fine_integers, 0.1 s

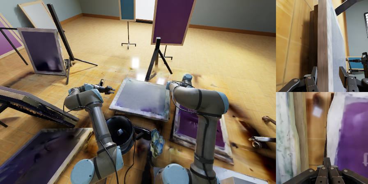R 724 -458 144, 1 0 -100, -20 -98 0, 0. L 841 260 113, 19 -92 -35, -7 -37 93, 50. Camera -109 -35 1099, 70 1 -72, 4 -100 2
72432,-45783,14405,31241,-3101,104,29,84113,26033,11340,19372,562,2402,4992

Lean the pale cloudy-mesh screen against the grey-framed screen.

72437,-45761,14405,31242,-3103,107,40,83996,25500,10595,19307,599,2335,5024
